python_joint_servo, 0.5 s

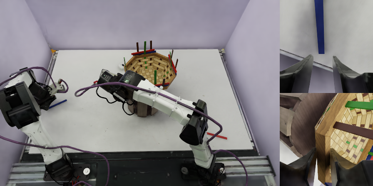R joints 61 115 120 -72 42 -14, 310 2 250, 73 -7 -68, 61 -38 70, 19. L joints 27 118 86 -59 13 87, 337 479 33, 10 -20 -98, -86 -50 2, 31. Camera -169 -10 927, 55 -1 -84, -1 -100 1
right.servo_j([1.056, 2.014, 2.093, -1.253, 0.735, -0.239])
right.gripper.move(0.019)
left.servo_j([0.476, 2.055, 1.494, -1.021, 0.222, 1.518])
left.gripper.move(0.031)

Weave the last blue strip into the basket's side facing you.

right.servo_j([1.008, 1.469, 1.485, -0.803, 0.329, -0.885])
right.gripper.move(0.000)
left.servo_j([0.493, 2.080, 1.487, -0.983, 0.223, 1.536])
left.gripper.move(0.032)
